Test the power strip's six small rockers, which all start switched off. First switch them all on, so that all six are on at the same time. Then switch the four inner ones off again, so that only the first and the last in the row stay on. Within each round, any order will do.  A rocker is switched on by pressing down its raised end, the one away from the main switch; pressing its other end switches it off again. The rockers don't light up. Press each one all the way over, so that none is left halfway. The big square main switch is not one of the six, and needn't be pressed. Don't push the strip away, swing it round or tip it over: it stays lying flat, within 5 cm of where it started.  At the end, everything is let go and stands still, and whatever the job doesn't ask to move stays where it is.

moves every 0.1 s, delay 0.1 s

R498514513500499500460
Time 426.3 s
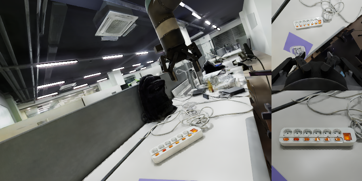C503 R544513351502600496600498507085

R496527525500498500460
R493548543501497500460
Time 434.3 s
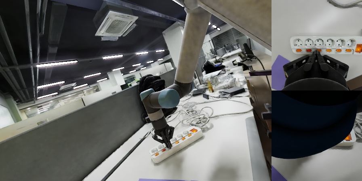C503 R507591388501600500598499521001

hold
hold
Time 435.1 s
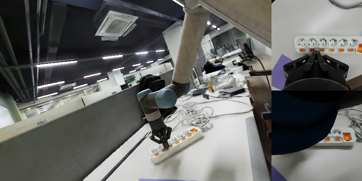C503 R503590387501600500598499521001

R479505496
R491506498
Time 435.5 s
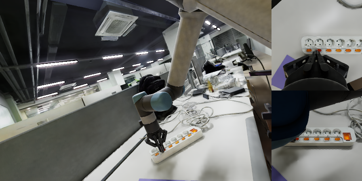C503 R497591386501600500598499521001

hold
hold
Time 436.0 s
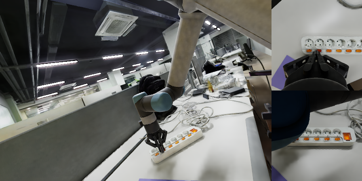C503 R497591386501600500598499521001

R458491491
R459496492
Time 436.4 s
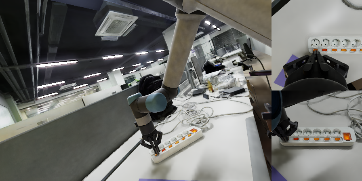C503 R489590385501600500598499521001

R492506499
R498504500
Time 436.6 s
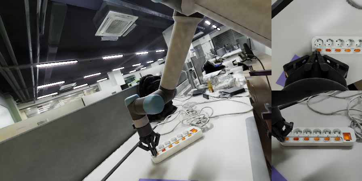C503 R487590384501600500598499521001

R500502501
hold
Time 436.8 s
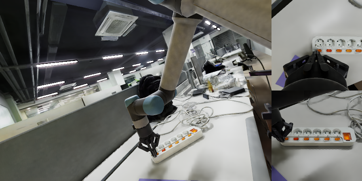C503 R486591384501600500598499521001

hold
hold
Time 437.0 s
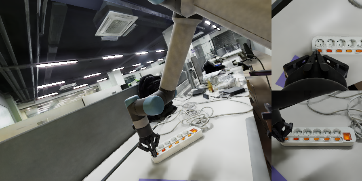C503 R486591384501600500598500521001

R502495500
R504491501
R518490504
R531489508
R544491511
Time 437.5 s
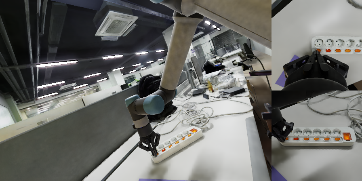C503 R488591384501600500598499521001

R553494513
R546498511
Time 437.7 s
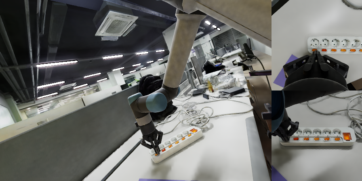C503 R491590385501600499598499521001

R536501509
R521503505
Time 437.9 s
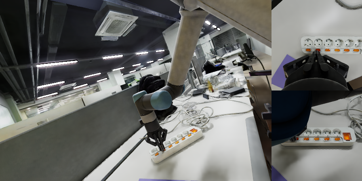C503 R499590387501600499598499521001

R509504503
R502503502
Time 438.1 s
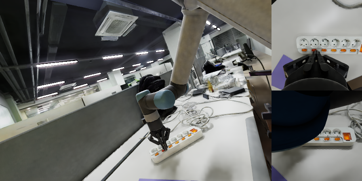C503 R502591387501600499598499521001

R500502501
hold
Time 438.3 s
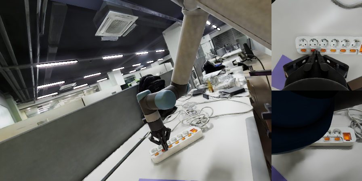C503 R502591388501600500598500521001

hold
hold
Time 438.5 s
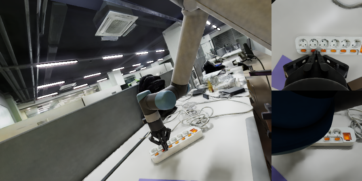C503 R502591388500600500598500521001

hold
R505494501
R510489502
R526490506
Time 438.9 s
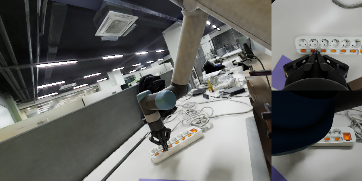C503 R502592388500600500598500521001

R539492510
R538498509
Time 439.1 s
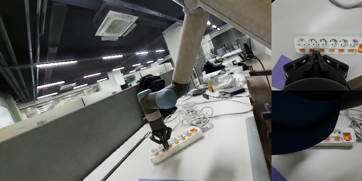C503 R505591388501600499598499521001

R532503508
R518504505
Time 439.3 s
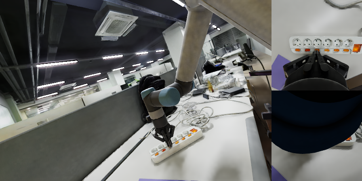C503 R510590389501600499598499521001

R506504503
R500502501
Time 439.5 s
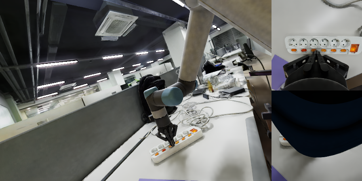C503 R513591390501600499598499521001

hold
hold
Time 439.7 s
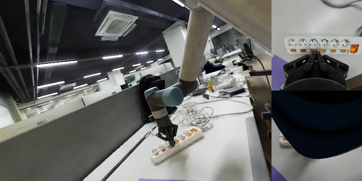C503 R513591390501600500598500521001

hold
R504494501
R509489502
R525490506
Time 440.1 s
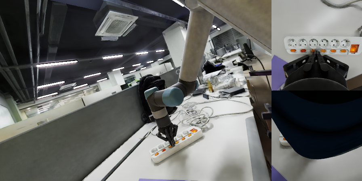C503 R513591390501600500598500521001

R540492510
R539498510
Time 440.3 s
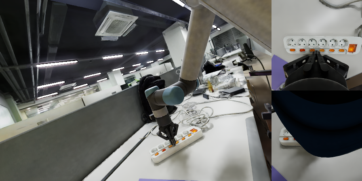C503 R515590390501600500598500521001

R533503508
R519504505
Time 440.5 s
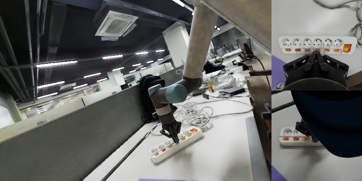C503 R520590392501600499598499521001

R506504502
R501502501
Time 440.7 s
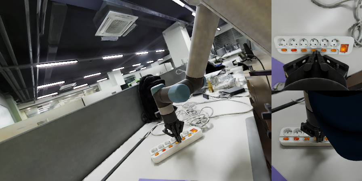C503 R523591392501600499598500521001

R499501501
hold
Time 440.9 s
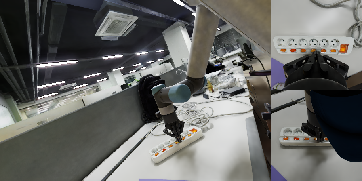C503 R523591392501600500598500521001

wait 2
R504494501
R509489502
R525490506
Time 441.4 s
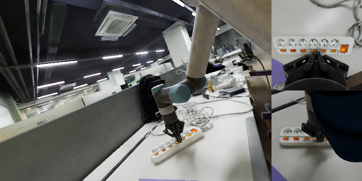C503 R523591392501600500598500521001

R540492510
R539499509
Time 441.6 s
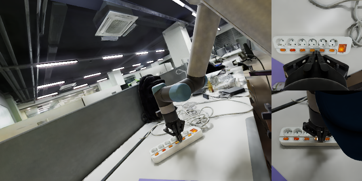C503 R524591392501600500598500521001

R534504508
R519505505
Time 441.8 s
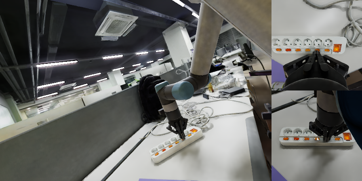C503 R530590394501600499598500522001

R507505502
R501503501
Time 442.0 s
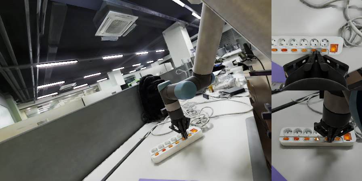C503 R533591394501600500598500522001

R500502500
hold
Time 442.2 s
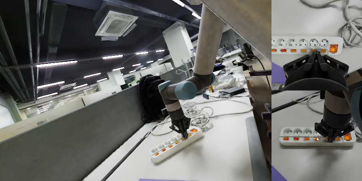C503 R533591395500600500598500521001

hold
R500494499
R500488499
R500472499500500500540
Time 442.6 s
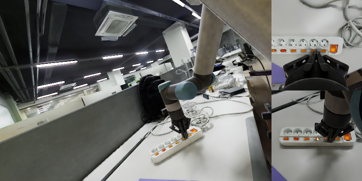C503 R533591395500600500598500521001

R500457500500500500540
R499439501501500501540
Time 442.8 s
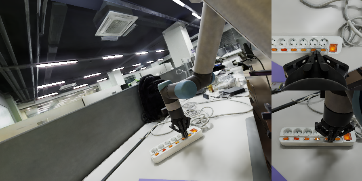C503 R534589394501600499598499521001

R499426502501500501540
R499425502501500501540
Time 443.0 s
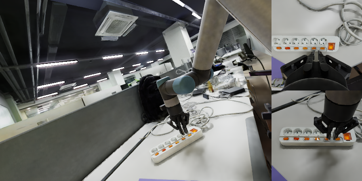C503 R534583394501600499598500521021

R499428501501500500540
R500443501501500500540
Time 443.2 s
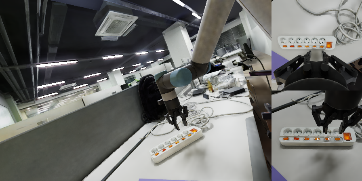C503 R533577394500600499598500521041

R500457501501500500540
R500472501501500500534
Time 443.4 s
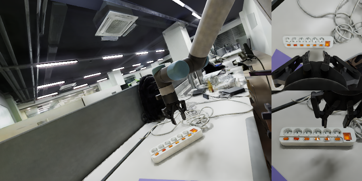C503 R533567394501600499598500521058

R499482501501499501520
R499489502501499501506
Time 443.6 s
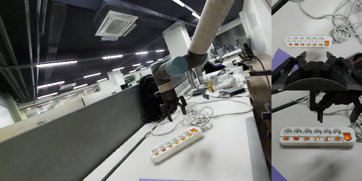C503 R534564394501600500598499521080

R499492502
R499494502
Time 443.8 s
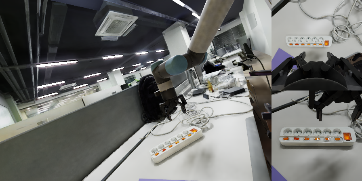C503 R533563394500600500598500522085

R499495502
R500496502
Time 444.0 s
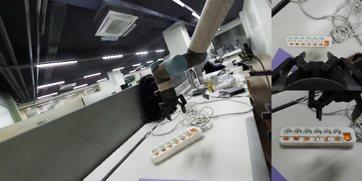C503 R533563394500600500598500522085

R500497501
hold
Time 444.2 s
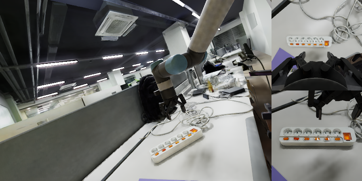C503 R533562394500600500597500522085

hold
hold
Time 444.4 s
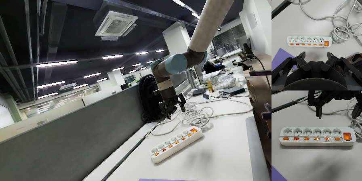C503 R533561394500600500597500522085

hold
hold
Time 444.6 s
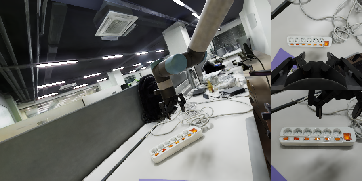C503 R533561395500600501597500522085

hold
hold
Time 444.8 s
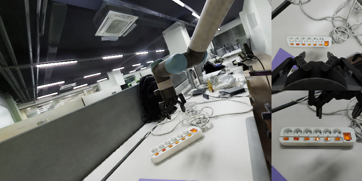C503 R533561395500600501597500522085

hold
hold
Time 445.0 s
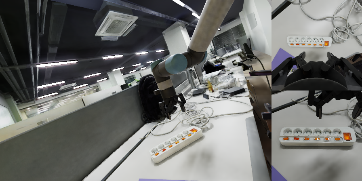C503 R533561395500600501598500522085

hold
hold
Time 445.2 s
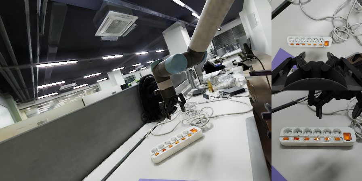C503 R533561395500600501598500522085

hold
hold
